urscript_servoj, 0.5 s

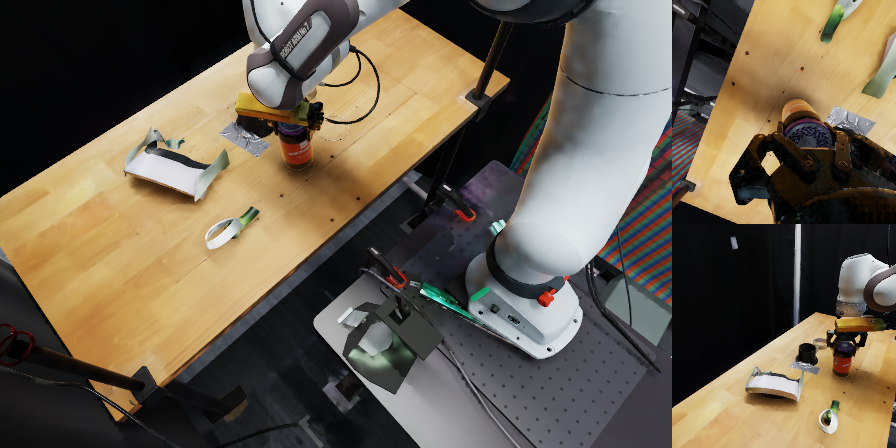R joints 10 15 2 -131 -1 144 67, 509 104 96, -5 -2 -100, 83 56 -5, 72. Camera -18 439 851, 35 -30 -89, -65 -76 0
servoj([0.1666, 0.2540, 0.0368, -2.2778, -0.0166, 2.5098, 1.1729])
rq_move(47)

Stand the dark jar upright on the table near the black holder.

servoj([0.1669, 0.2585, 0.0453, -2.2904, -0.0058, 2.5688, 1.1646])
rq_move(164)
